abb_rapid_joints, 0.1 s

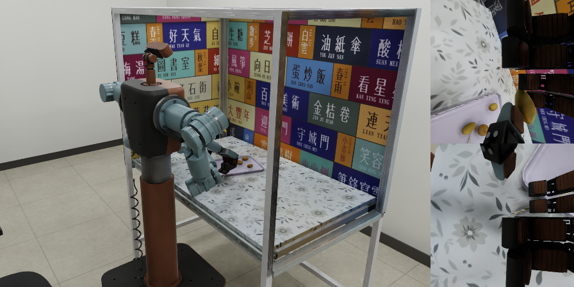R joints 116 -110 16 76 -31 -76 -117, 335 -15 56, -48 -1 -88, -86 20 47, 38, tips -73 -73 108, -78 -119 115, -56 -134 113, -14 -82 62, 5 -92 53. L joints -89 -100 -89 81 -140 -41 -22, 536 184 173, 48 -13 -87, 87 0 49, 13, tips -70 84 97, -73 117 109, -43 108 98, -12 83 62, 8 92 53. Camera -723 -1440 851, 56 76 -34, 81 -59 0
T_ROB_R: MoveAbsJ [115.8,-110.4,15.7,76.3,-30.9,-75.8,-116.8], vmax, fine, tool0;
T_ROB_R: g_MoveTo 37.8;
T_ROB_R: Set_thumb [-72.8,-73.5,107.8];
T_ROB_R: Set_index [-77.8,-119.5,114.6];
T_ROB_R: Set_middle [-56.4,-133.9,113.4];
T_ROB_R: Set_ring [-14.1,-81.6,62.2];
T_ROB_R: Set_little [5.5,-91.8,52.6];
T_ROB_L: MoveAbsJ [-88.7,-99.7,-89.3,81.1,-140.4,-40.9,-22.0], vmax, fine, tool0;
T_ROB_L: g_MoveTo 13.3;
T_ROB_L: Set_thumb [-69.5,84.4,97.1];
T_ROB_L: Set_index [-72.9,117.0,109.1];
T_ROB_L: Set_middle [-43.2,107.9,97.6];
T_ROB_L: Set_ring [-12.1,82.6,61.6];
T_ROB_L: Set_little [8.3,91.6,52.8];

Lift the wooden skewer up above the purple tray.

T_ROB_R: MoveAbsJ [115.8,-110.3,15.5,75.8,-30.9,-75.4,-116.4], vmax, fine, tool0;
T_ROB_R: g_MoveTo 40.0;
T_ROB_R: Set_thumb [-72.4,-73.8,107.4];
T_ROB_R: Set_index [-77.8,-119.4,114.5];
T_ROB_R: Set_middle [-56.4,-133.7,113.3];
T_ROB_R: Set_ring [-14.1,-81.4,61.7];
T_ROB_R: Set_little [5.5,-91.9,52.8];
T_ROB_L: MoveAbsJ [-88.7,-99.7,-89.0,81.1,-140.3,-41.0,-22.0], vmax, fine, tool0;
T_ROB_L: g_MoveTo 11.4;
T_ROB_L: Set_thumb [-69.0,84.3,97.0];
T_ROB_L: Set_index [-72.7,116.6,108.9];
T_ROB_L: Set_middle [-43.1,107.4,97.3];
T_ROB_L: Set_ring [-12.1,82.3,61.0];
T_ROB_L: Set_little [8.3,91.7,52.9];
